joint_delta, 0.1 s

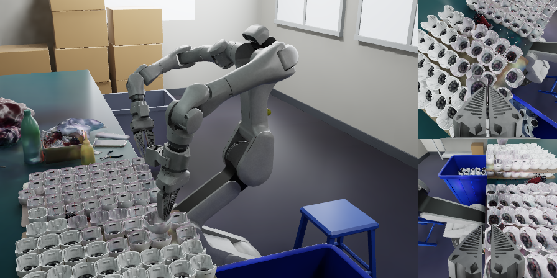R joints -31 -79 -67 -119 33 -25 58, 166 -142 108, 0 57 -82, 100 0 0, 22. L joints -49 69 155 -79 -46 24 -60, 257 481 162, 14 -20 -97, -83 -56 0, 3. Base. Camera 549 1662 847, -32 -88 -34, -94 35 0

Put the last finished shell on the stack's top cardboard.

R499526495493496473479501 L500500500500500500500497 B500500500
